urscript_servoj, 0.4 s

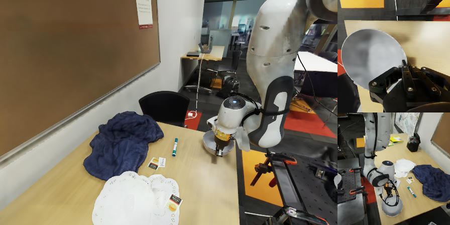R joints -4 47 -20 -138 -36 189 17, 390 -175 52, 0 -17 -98, -1 98 -17, 5. Camera 473 353 633, 27 -78 -56, -95 -32 -2
servoj([-0.0615, 0.8282, -0.3534, -2.4136, -0.6260, 3.2987, 0.3014])
rq_move(241)

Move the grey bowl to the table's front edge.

servoj([-0.0634, 0.6760, -0.3441, -2.5085, -0.6428, 3.2331, 0.2822])
rq_move(255)
